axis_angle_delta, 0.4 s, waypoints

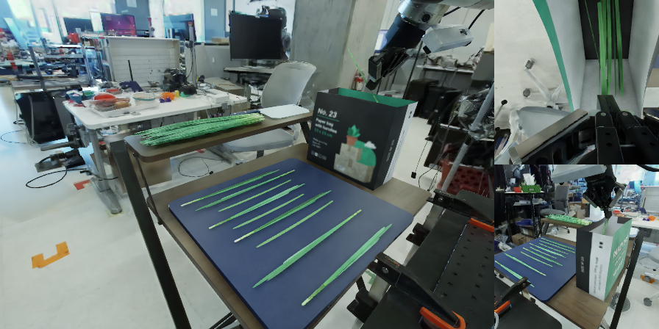R 612 -250 263, 39 -17 -90, 11 98 -14, 5. Camera 290 437 361, 68 -57 -46, -62 -78 4

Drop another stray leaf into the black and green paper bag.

position: 0.0 0.5 0.0; rotation: 0.96 -0.27 0.02 0.9; gripper: 0.0
